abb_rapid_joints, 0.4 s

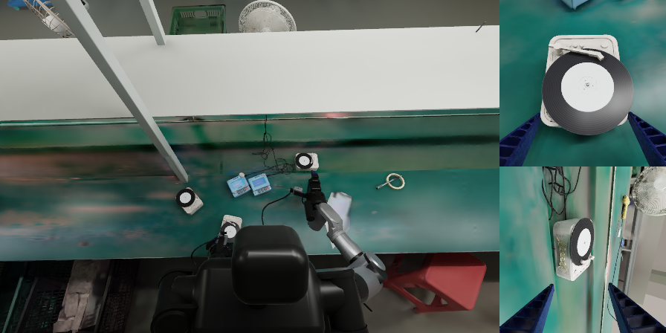R joints -16 -41 32 -89 21 33 -109, 525 -308 100, 87 0 -50, 50 0 87, 65. L joints 41 13 -27 -124 -14 28 80, 218 135 41, 71 -17 -68, -22 -97 0, 103. Camera 45 6 1254, 43 1 -90, -2 -100 -2
T_ROB_R: MoveAbsJ [-16.5,-41.5,31.6,-89.5,20.9,32.7,-108.8], vmax, fine, tool0;
T_ROB_R: g_MoveTo 65.0;
T_ROB_L: MoveAbsJ [41.4,12.7,-27.4,-123.8,-13.8,27.8,80.5], vmax, fine, tool0;
T_ROB_L: g_MoveTo 103.4;

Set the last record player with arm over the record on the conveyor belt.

T_ROB_R: g_MoveTo 65.5;
T_ROB_L: MoveAbsJ [39.3,12.3,-27.5,-122.0,-14.9,28.0,79.1], vmax, fine, tool0;
T_ROB_L: g_MoveTo 55.6;
